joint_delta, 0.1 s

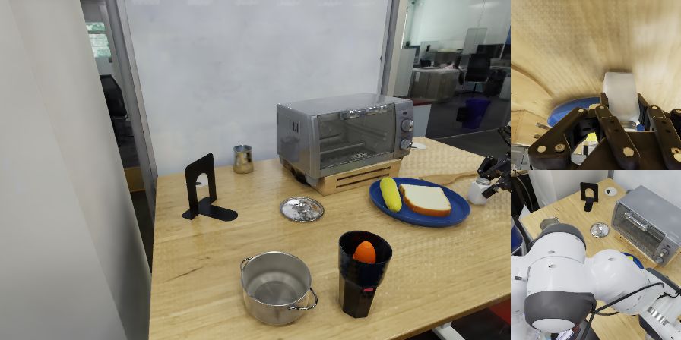R joints -48 23 -14 -126 53 118 -150, 346 -345 39, 44 50 -75, -75 67 1, 36. Camera 304 548 417, 66 -63 -42, -70 -72 -3

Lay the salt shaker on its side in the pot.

R500494500496503501502464
